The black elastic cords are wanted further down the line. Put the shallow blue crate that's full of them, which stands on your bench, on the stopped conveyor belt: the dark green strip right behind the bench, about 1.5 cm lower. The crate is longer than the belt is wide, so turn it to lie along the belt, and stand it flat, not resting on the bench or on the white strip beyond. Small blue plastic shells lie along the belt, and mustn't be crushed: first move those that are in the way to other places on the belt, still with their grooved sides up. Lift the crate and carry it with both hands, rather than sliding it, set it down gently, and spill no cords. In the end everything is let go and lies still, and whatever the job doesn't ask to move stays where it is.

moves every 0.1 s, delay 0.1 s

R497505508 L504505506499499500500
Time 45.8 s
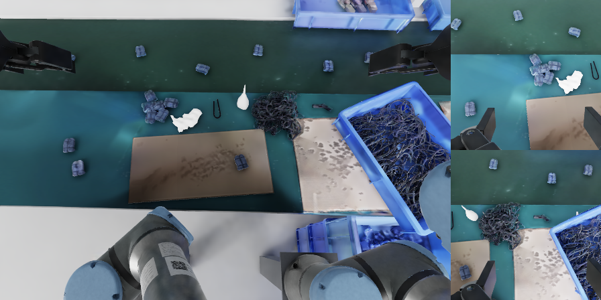C569 R573588322500588548600500501088 L421590325502588547600498499087

R494511517499500500500 L508510513499498499500
R488522534497500500500 L515521525498495498500
R484530544496500501500 L519528533497493498500
R480538556495500501500 L526537543494489497500
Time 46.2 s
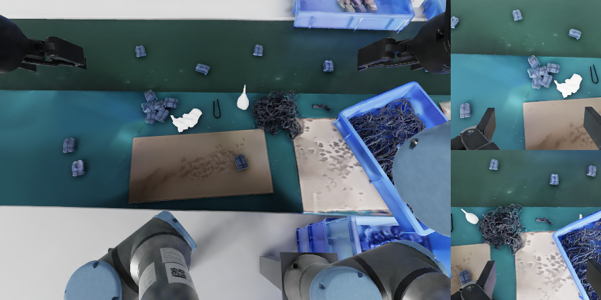C569 R569595332500589546600500501088 L426596332501589546600496504087

R478540560494501502500 L529540547493487497500
R477542564493501501500 L532543550492484495500
R477541563492501502500 L531541551493483496500
R477542563492500502500 L531542551492481495500
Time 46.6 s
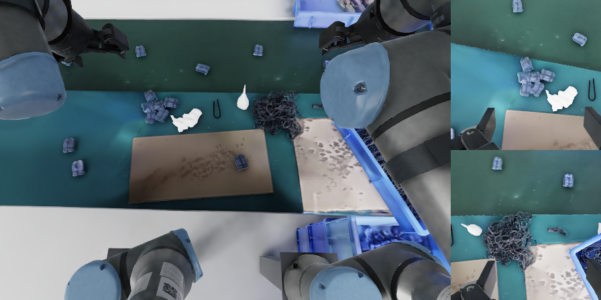C569 R561610354499592538600502500088 L437611350499593537597492523087

R477542564492500502500 L531542551491481495500
R476542564492501502500 L531542551490480494500
R476542564491501501500 L531541551490480494500
R477541563491501502500 L531541551490479494500
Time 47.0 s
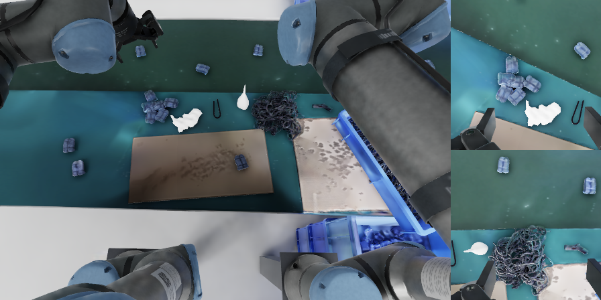C569 R553625377496596528600504499088 L448626368497597525588490547087

R477542564490500502500 L531542551490479494500
R477542563491501502500 L531542551490479495500
R477543564491501502500 L531543550490480495500
R477544563491501501500 L531543550491480495500
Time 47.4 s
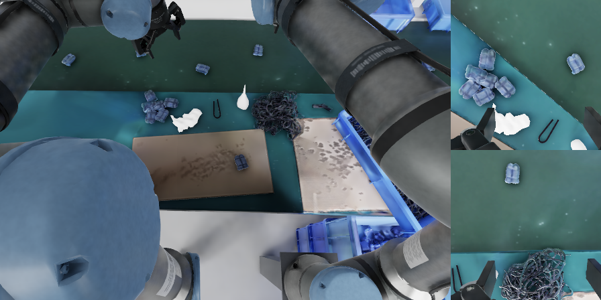C569 R544640400495598517600506497088 L459642386499599512571492570087

R477544563491500502500 L531545549491481494500
R478547560492500501500 L530548547492482495500
R479550558493500502500 L528551544492484495500
R481557552493501501500 L524557538493486496500
